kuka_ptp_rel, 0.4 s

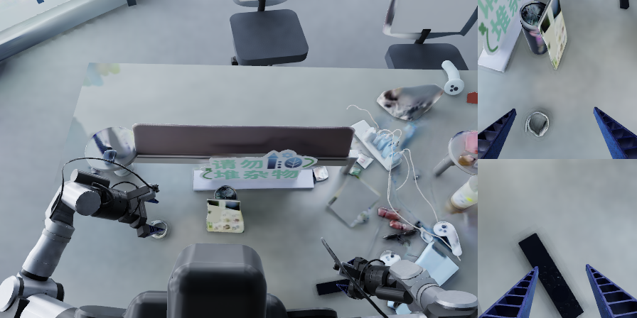R joints -7 -103 57 -100 20 -26 -38, 219 -421 87, 25 43 -87, 94 -33 11, 63. L joints -26 57 -6 -104 92 82 133, 375 188 225, 13 -64 -75, -95 -30 10, 102. Camera -23 -46 1301, 49 -2 -87, 0 -100 2

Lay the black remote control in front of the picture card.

R: PTP_REL {A1 -8.93, A2 5.40, A3 1.70, A4 14.23, A5 20.08, A6 -14.95, A7 3.31}
R: GRIP(61.7)
L: GRIP(103.0)
